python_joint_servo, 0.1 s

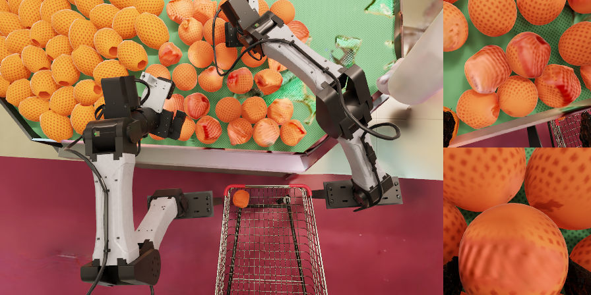R joints 35 134 119 -42 13 32, 501 26 95, 55 11 -83, 1 -99 -13, 73. L joints -1 63 67 -69 11 22, 240 241 210, 41 -19 -89, -43 -90 0, 93. Camera 15 30 896, 17 11 -98, -7 -99 -12
right.servo_j([0.602, 2.334, 2.071, -0.737, 0.218, 0.556])
right.gripper.move(0.073)
left.servo_j([-0.016, 1.093, 1.176, -1.211, 0.188, 0.375])
left.gripper.move(0.093)

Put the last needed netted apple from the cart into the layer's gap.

right.servo_j([0.603, 2.324, 2.066, -0.727, 0.220, 0.555])
right.gripper.move(0.087)
left.gripper.move(0.094)
